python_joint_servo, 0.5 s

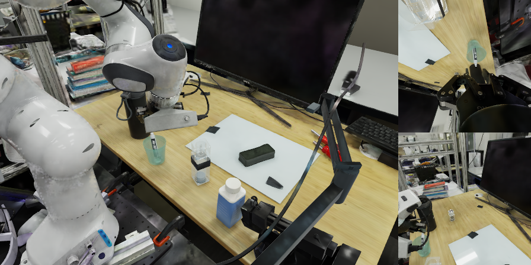R joints 2 -28 7 -173 63 147 -107, 326 95 166, 20 46 -87, -86 50 6, 45. Camera -95 -460 645, 59 53 -60, 67 -74 0
arm.servo_j([0.028, -0.496, 0.116, -3.027, 1.099, 2.569, -1.864])
arm.gripper.move(0.045)

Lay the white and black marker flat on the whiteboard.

arm.servo_j([0.012, -0.327, 0.311, -3.000, 1.498, 2.665, -2.215])
